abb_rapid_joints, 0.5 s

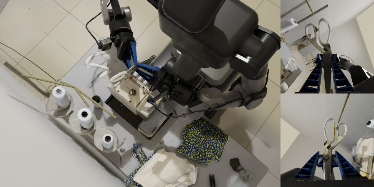R joints 23 -81 22 -137 -35 -43 -15, 263 -108 402, 54 80 26, 45 -1 -89, 49. L joints -3 20 -21 -136 -92 -47 -102, 253 -92 395, 21 -97 11, -43 1 90, 25. Camera 533 153 1410, -20 -17 -97, -64 77 0
T_ROB_R: MoveAbsJ [23.2,-81.3,21.6,-136.8,-35.0,-43.0,-15.2], vmax, fine, tool0;
T_ROB_R: g_MoveTo 49.5;
T_ROB_L: MoveAbsJ [-3.4,20.3,-21.1,-135.6,-92.1,-47.0,-101.7], vmax, fine, tool0;
T_ROB_L: g_MoveTo 24.8;

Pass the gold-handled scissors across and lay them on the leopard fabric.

T_ROB_R: MoveAbsJ [23.5,-81.5,21.4,-137.0,-35.2,-42.7,-15.2], vmax, fine, tool0;
T_ROB_R: g_MoveTo 50.2;
T_ROB_L: MoveAbsJ [-3.0,22.9,-16.9,-139.0,-89.3,-48.1,-104.3], vmax, fine, tool0;
T_ROB_L: g_MoveTo 0.0;
